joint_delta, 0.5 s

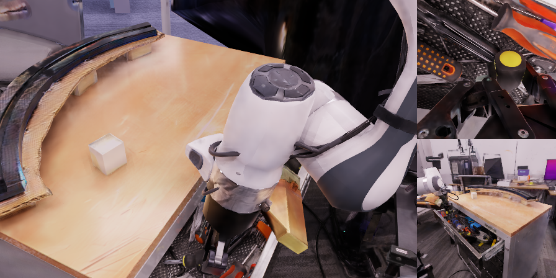R joints 23 26 3 -132 -25 171 36, 506 275 -73, 23 7 -97, -24 97 1, 31. Camera 373 624 475, 28 -73 -63, -93 -35 0

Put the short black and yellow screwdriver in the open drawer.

R510538486539487510508470
